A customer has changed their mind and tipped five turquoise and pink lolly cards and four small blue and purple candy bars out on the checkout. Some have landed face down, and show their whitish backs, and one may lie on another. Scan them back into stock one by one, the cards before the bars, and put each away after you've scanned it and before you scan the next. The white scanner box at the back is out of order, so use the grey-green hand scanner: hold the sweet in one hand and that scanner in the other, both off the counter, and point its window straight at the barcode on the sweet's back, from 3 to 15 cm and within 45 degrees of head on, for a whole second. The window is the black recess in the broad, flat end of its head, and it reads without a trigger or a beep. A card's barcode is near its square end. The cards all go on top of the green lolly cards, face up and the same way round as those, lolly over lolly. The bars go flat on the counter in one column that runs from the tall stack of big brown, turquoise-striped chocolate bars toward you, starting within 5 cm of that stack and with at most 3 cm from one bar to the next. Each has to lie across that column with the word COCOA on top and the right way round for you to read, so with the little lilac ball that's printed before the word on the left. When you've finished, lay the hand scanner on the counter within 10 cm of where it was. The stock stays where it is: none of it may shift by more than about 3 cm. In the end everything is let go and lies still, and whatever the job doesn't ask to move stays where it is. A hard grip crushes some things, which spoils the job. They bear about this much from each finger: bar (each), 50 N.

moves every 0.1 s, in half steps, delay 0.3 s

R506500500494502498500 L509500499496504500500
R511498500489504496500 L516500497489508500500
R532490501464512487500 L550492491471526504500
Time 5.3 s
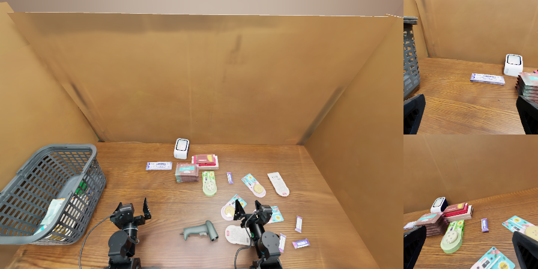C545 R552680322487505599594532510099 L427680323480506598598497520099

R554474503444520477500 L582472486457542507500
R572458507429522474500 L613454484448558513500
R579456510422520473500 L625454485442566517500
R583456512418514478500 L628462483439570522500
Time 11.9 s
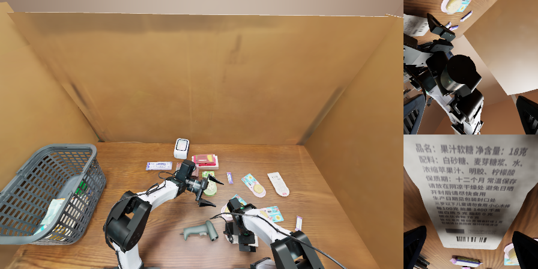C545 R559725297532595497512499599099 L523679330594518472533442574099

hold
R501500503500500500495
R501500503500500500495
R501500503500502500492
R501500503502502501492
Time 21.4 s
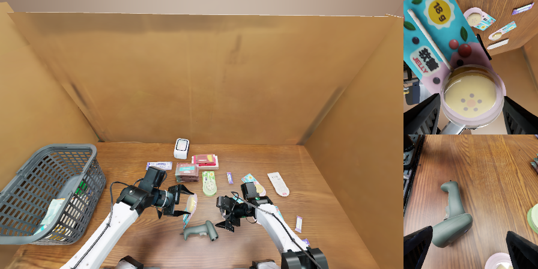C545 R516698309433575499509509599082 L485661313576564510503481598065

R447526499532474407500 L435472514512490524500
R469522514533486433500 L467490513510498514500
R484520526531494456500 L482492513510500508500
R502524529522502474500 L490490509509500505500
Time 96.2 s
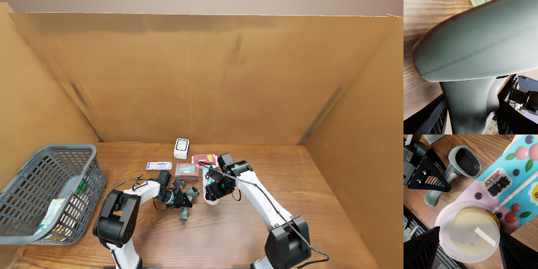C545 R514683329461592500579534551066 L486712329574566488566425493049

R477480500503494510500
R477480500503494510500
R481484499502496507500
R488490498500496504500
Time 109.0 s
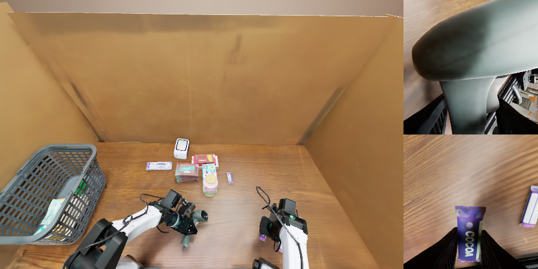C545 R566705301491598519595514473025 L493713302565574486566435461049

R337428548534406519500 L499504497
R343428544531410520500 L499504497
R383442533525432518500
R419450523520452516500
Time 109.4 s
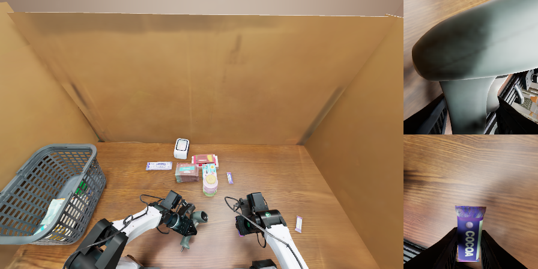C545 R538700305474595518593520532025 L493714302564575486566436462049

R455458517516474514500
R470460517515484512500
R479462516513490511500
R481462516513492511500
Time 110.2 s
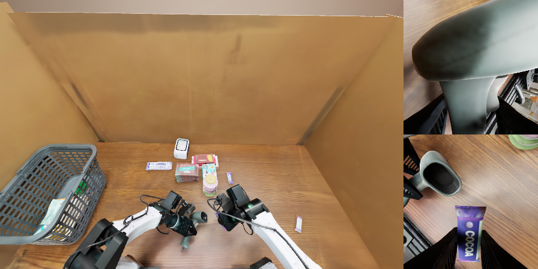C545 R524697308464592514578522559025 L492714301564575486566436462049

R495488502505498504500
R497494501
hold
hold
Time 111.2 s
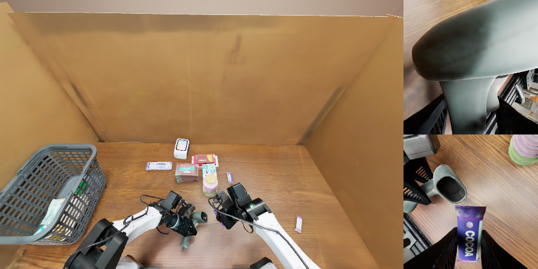C545 R522692310460590517576522562025 L492714301564575486566436462049

R468506539502480484500 L498490499505498498500
R448540566504468472500 L500488504505498498500
R428566595508454460500 L500490504
R426578609511446453500 L500490504
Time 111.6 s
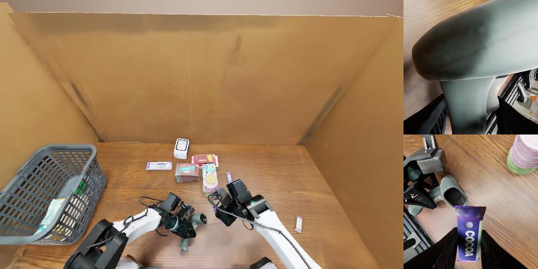C545 R519686312459589518573520565025 L491715300564575486566436462049

R421576622516440452500 L500490504
R422578625518436451500 L500492504
R422578625516432451500 L499496504
R425580622515428448500
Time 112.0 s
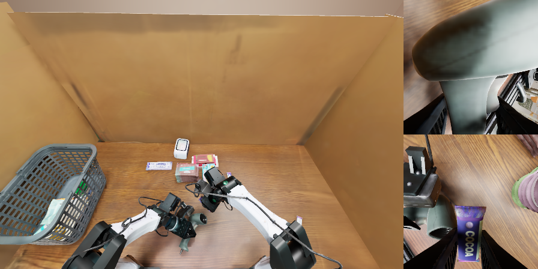C545 R502696330472595511554507584025 L492715300565575487566436461049

R436582610513434454500
R447582598512440457500
R476580564507458469500
R497582537506474477500
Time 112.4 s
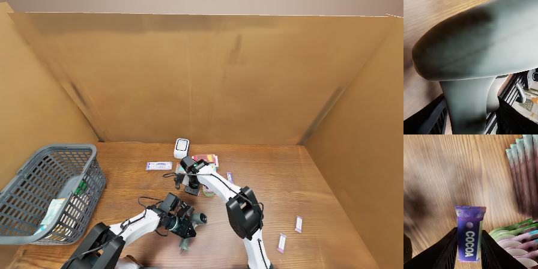C545 R485707350489599510521492597025 L492714300565575487566436461049

R514572514502486484500
R514562507500494487500
R518562498498498489500
R522572491495500485500
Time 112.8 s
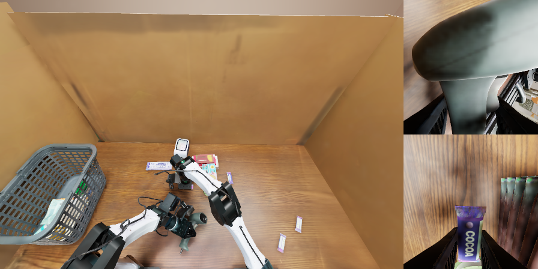C545 R479717358496599514503487599025 L492714300565575487566436461049

R530570483491500484500
R530562483491500484500
R527552484491500484500
R526548486492500486500
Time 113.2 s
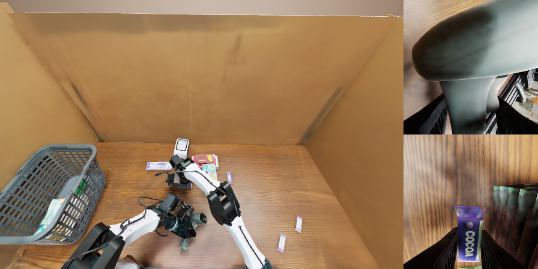C545 R478720360494599516502484599025 L492714300565575487566436461049

R525546486492500486500
R525544486492502486500
R521538489494502487500
R516526491495502492500
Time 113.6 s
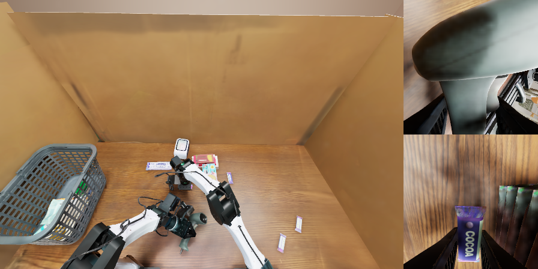C545 R479722360495599515501485599025 L491714300565575487566436461049

R511512493
R505500498
hold
hold
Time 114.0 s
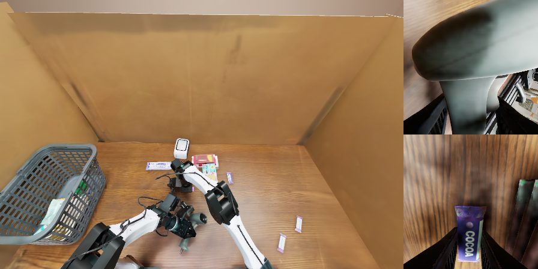C545 R481727358500599512501488599025 L491714300565575487566436461049

hold
R502498501502500501515
R502498501502500501515
R503500497500500500509
R501500496
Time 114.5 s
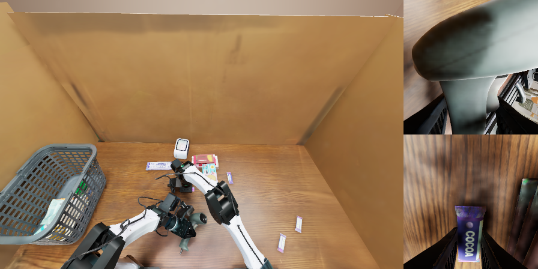C545 R481727358501599513501487599030 L491714300565575487566436461049

hold
hold
R495480502501500503500
R488460510504500506500
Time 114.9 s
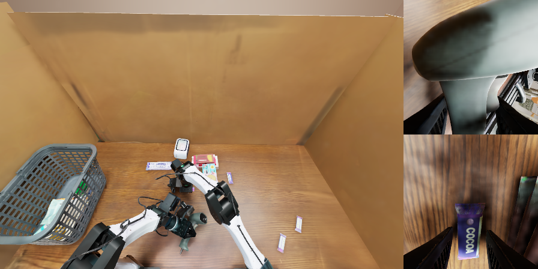C545 R481726359501599513501487599038 L492714300565575487566436461049

R488426510506500507500
R483392517509500510500
R479360522513500511500
R476340525514500514500
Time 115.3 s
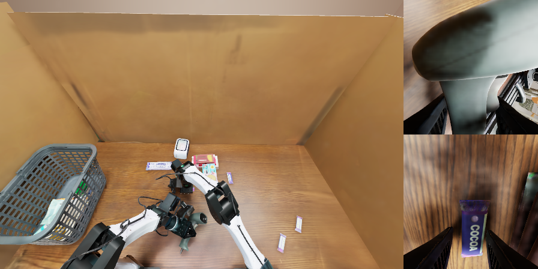C545 R483725357504599510500490599038 L492714300565575487566436461049

R484338526517504517500
R493358525517508517500
R531408524513528516512
R555438535516546521512
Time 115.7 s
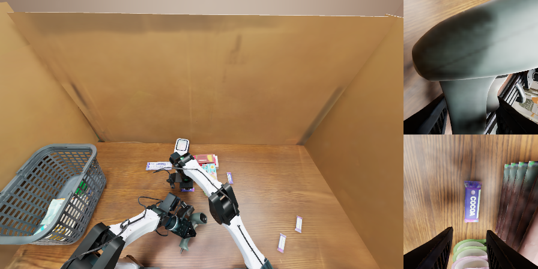C545 R482703357502599513500487599038 L492714300565575487566436461049

R597458538509566521506
R616446539512578524500
R613440542516584527500
R608442536516584527500
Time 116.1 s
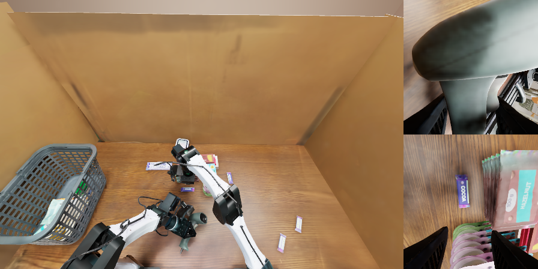C545 R490697360501599515517485597050 L492714300565575487566436461049

R604446536515582529500
R606446537517582530500
R605444539519582530500
R607442540519584530500
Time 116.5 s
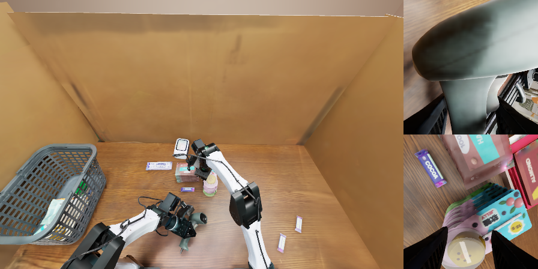C545 R510693365500598521557483581050 L492714300565575487566436461049

R605438539520582531500
R607436540520582531500
R599446537521576529500
R591456536521570529500
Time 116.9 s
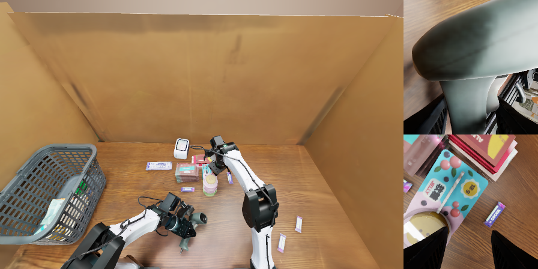C545 R529690371499596528586487549050 L492714300565575487566436461049

R561498525517552523500
R537534516515534518500
R514566507510518512500
R506580502507510509500
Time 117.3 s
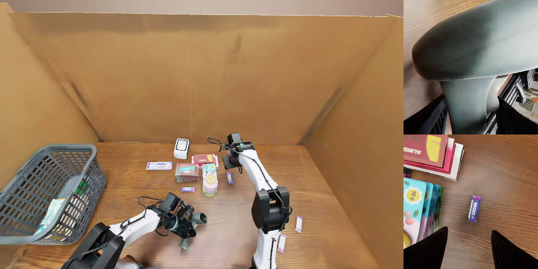C545 R544688377500593536599494514050 L492714300565575487566436461049

R505578504506508507500
R506578507505506504500
R505570508505506504500
R506572507
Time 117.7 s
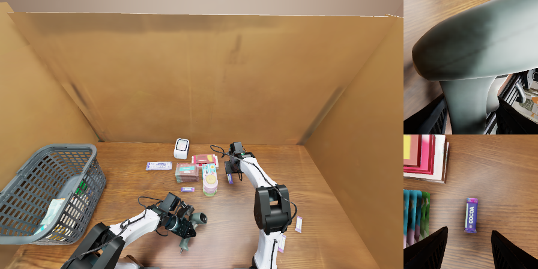C545 R545705377499593538600497508050 L492714300565575487566436461049

R506546507
R505520510
R503500514
R503494516505504504500
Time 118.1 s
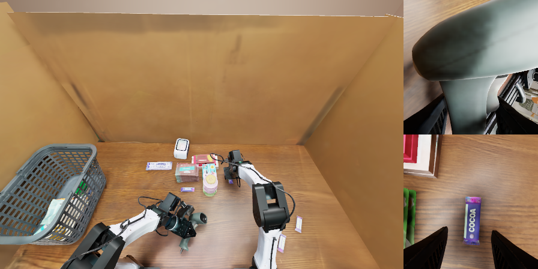C545 R546717376499592538600498507050 L492714300565575487566436461049

R503496514
R503496514
R503494514
R504496512
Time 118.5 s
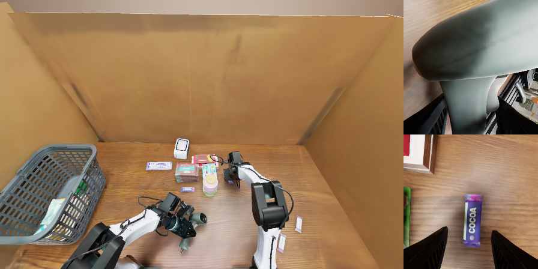C545 R546718376499592538600498507050 L492714300565575487566436461049

R505496510
R503494510
R501492509
R499492508
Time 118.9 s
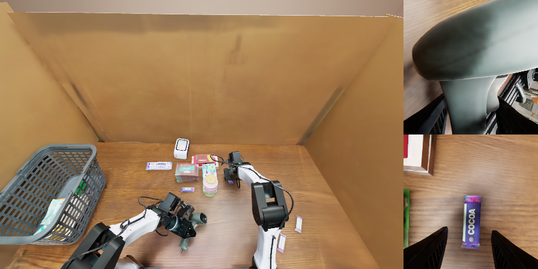C545 R546718376499592539600499505050 L492714300565575487566436461049

R499492508
R499492508
R500494506
R500496504
hold
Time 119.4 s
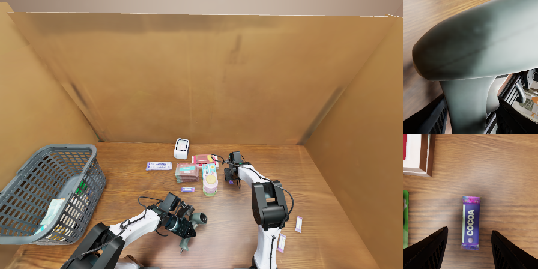C545 R546718377499592539600499505050 L492714300565575487566436461049

hold
hold
hold
R499508502
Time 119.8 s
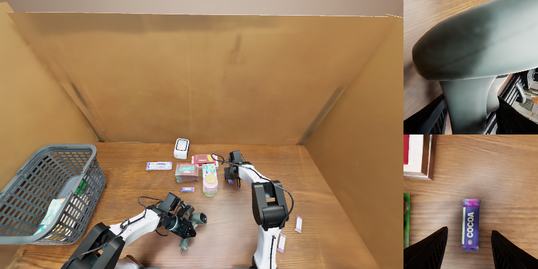C545 R546717378499592540600499505050 L492714300565575487566436461049

R499516502
R500536504498498499500
R501550503
R501552496
R502544488
R502530484
R502526477494496498500
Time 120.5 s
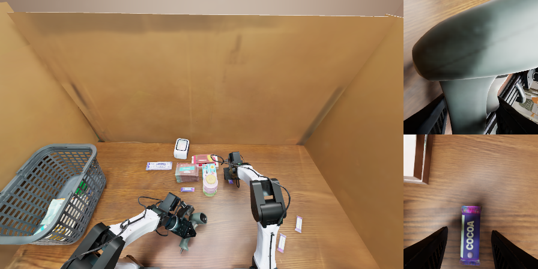C545 R546723381498591541600499505050 L492714300565575487566436461049

R503524475492496497500
R503524475492498497500
R503522475492498497495
R503522475492498497495
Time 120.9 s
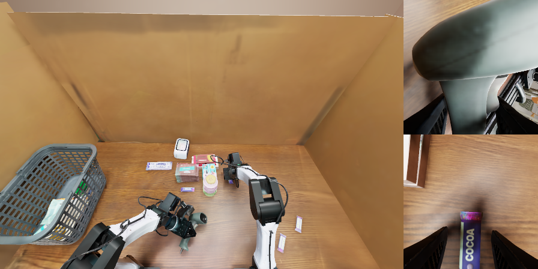C545 R546724381498590543600500505050 L492714300565575487566436461049

R503518482494498498490
R502508490496498499490
R500504496498498499490
R500504496500498500490
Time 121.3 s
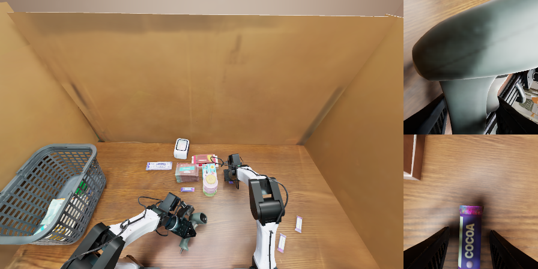C545 R546726379499592540600499505042 L492714300565575487566436461049

R500502496500500500490
R500500500500500500490
R501500498500500500490
R501500498500500500490
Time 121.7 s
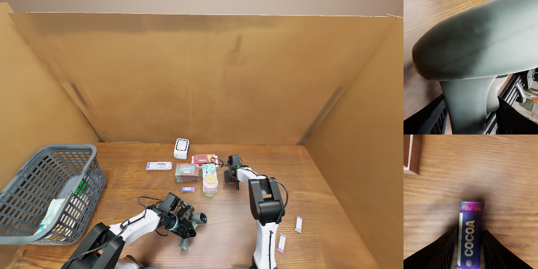C545 R546727379498592540600499506027 L492714300565575487566436461049

R501500498500500500495
R501500498500500500495
R501500498500500500495
R501500498500500500505
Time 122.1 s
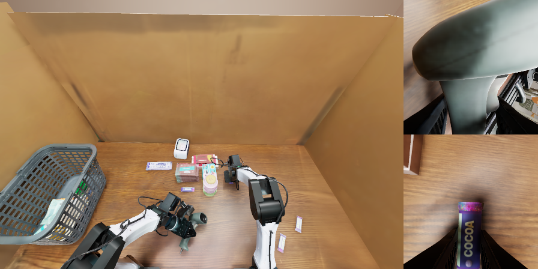C545 R546727379498592540600499506025 L492714300565575487566436461049

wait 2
R499470508504500501500 L498482493510504497500
R497440518510500502500 L496466488518506496500
R498392516510500502500 L478446451532518499500
R497344520512500502500 L457444409540530506500
R496292535520500503500 L443460383542538513500
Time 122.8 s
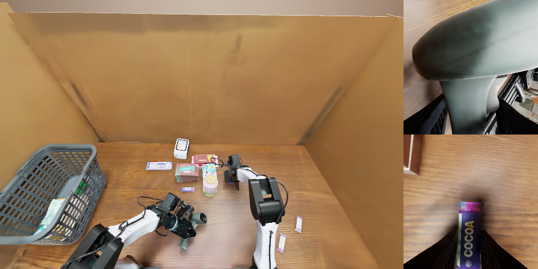C545 R546726378499592539600499506025 L492711300566574490565437458049

R494264545526500503500 L442476387541540517500
R495268537525500503500 L454502423527528519500
R497284526520500503500 L468516460517516517500
R477330504513508505500 L479526488507506515500
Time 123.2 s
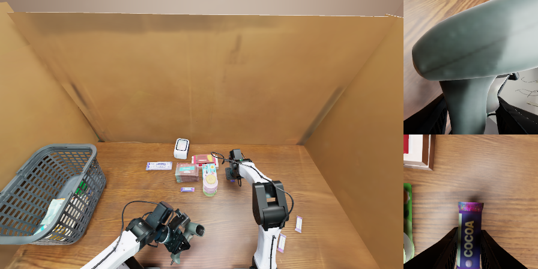C545 R547707375499594534600499506025 L484699282563577493556449435049

R457366488509514505500 L485526494502502511500
R417416452502528505500 L491524497501500509500
R379444430500538504500 L491522495499500508500
R361458410501548503500 L491522495497500508500
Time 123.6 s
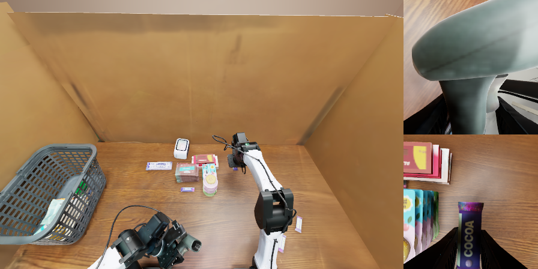C545 R546683374499595532600499504025 L481698277560580495553456427049

R367460399504556500500 L491522497497500508500
R376464398510562497500 L492518497498500506500
R379468400517566495500 L496512499
R380470404525564496500 L498508499
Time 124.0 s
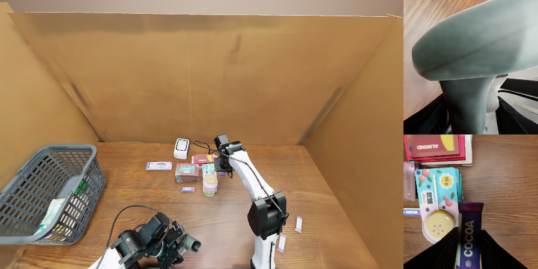C545 R523681359504597524600498491025 L481699277559581496553458427049

R380472411531564497500 L500504500
R400504435534556500500
R417540459535550502500
R457594484525538501500
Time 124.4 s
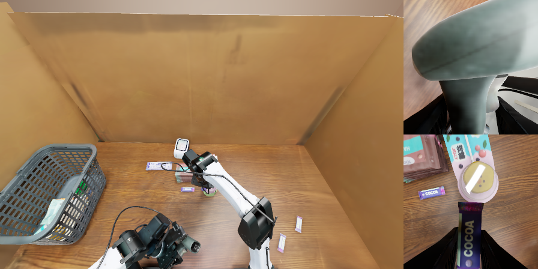C545 R501680339516596523595492470025 L480701277557582495554458427049

R488636498516528497500
R506656502510516495500
R509656499507510492500
R507628498507506492500
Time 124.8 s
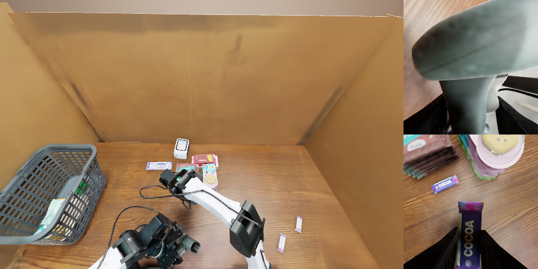C545 R489695333517593531588500453025 L480701277557582495554458427049

R503604499507504494500
R498566499508502496500
R496542500508500496500
R495518502508500496500
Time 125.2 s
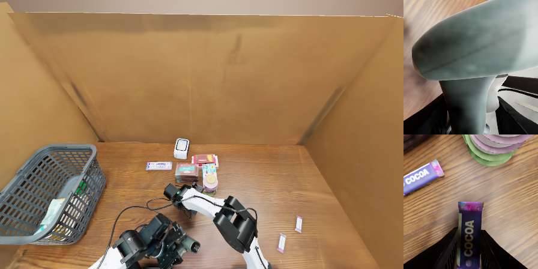C545 R491721333520593531586498449025 L480701277557582495554458427049

R492506504508500496500
R492498504508500496500
R492496504508500496500
R492496505507500498500
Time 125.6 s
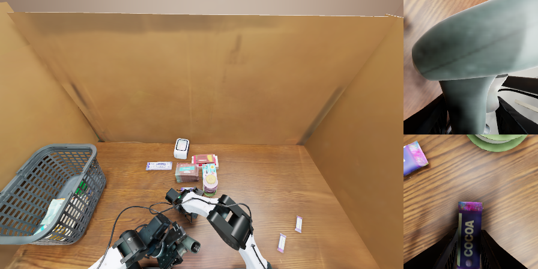C545 R492726333520593531586498449025 L480701277557582495554458427049

R492496505507500498500
R492496504507500498500
R492496504
R492496504
R493496506
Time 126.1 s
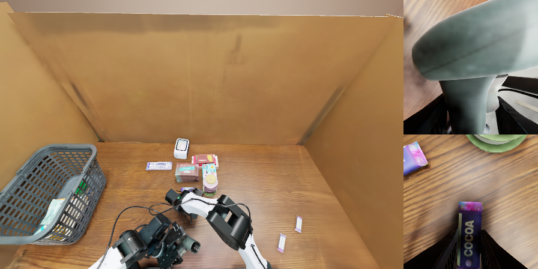C545 R492727333522592532586497449025 L480701277557582495554458427049

R493496506
R494496504
R494496504
R497496503
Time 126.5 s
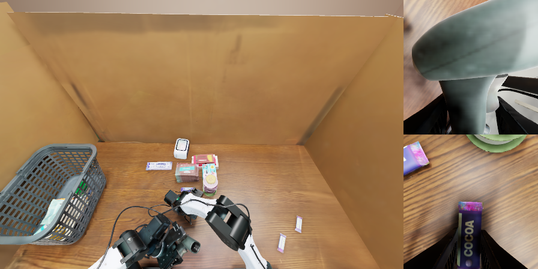C545 R491727333522592534586498449025 L480701277557582495554458427049

R497496503
hold
hold
hold
hold
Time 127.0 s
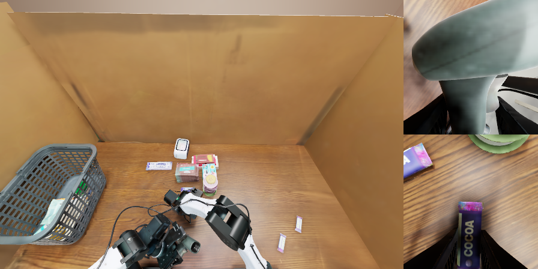C545 R491726333522592534586498449025 L480701277557582495554458427049

R500500500500500500515
R500500500500500500515
R500500500500500500509
hold
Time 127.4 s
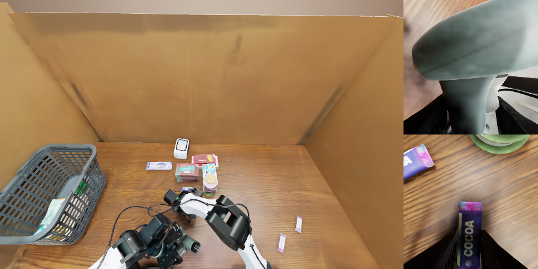C545 R490726333522592534586499449030 L480701277557582495554458427049

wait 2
R493472506502500505500
R485444512505500508500
R488424510504498508500
R492410505502494505500
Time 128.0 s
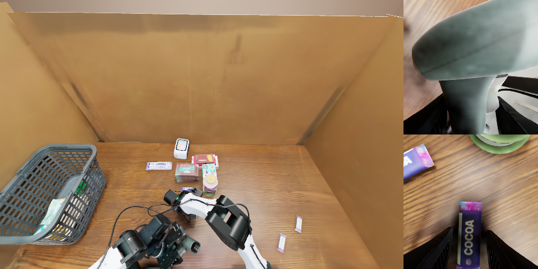C545 R490726333521592534586499449039 L480701277557582495554458427049

R492424505496472499512
R492446505491450490512
R500472500480422478505
R505486493473402469500
